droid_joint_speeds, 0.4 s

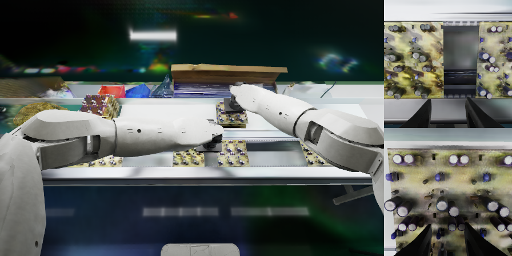R joints -61 -18 90 40 -110 -42 -29, 762 -152 72, 25 0 -97, 0 -100 0, 36. L joints 66 24 -106 -86 137 12 -59, 536 -15 102, 22 -1 -98, 0 -100 0, 36. Torso joints -92. Base. Head 0 58. Camera 161 58 861, 54 -1 -84, 0 -100 0

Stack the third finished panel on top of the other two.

[-0.10, -0.32, -0.17, 0.65, -0.29, -0.04, -0.54, 0.59, 0.00, 0.00, 0.00, 0.00, 0.00, 0.00, 0.00, 0.59, 0.000, 0.000, 0.000, 0.000, 0.00, 0.00]
